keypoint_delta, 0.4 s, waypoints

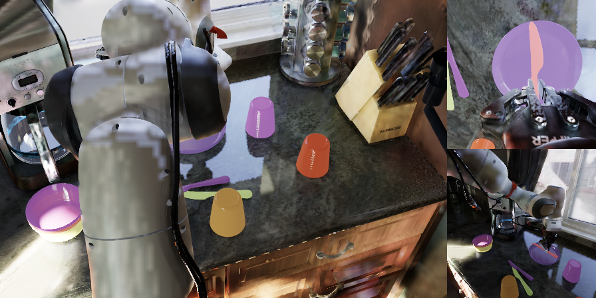R -67 807 890, 1 100 -2, -13 2 99, 16. Camera 860, 0 72 69, 100 0 0

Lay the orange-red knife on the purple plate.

R498513504496500519500499488
